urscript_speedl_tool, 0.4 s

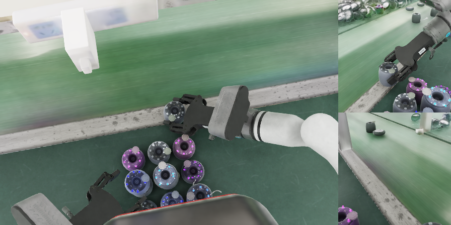R 13 733 219, -75 59 30, 37 0 93, 52. L -83 665 44, 56 59 58, 72 0 -69, 66. Camera 783, 0 96 29, 100 0 0

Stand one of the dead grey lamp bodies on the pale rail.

speedl(in_tool([-0.018, 0.008, 0.020, 0.00, 0.00, 0.00]), a=5) # right
rq_move(90) # right
speedl(in_tool([0.002, 0.004, 0.002, 0.03, 0.00, -0.01]), a=5) # left
rq_move(0) # left
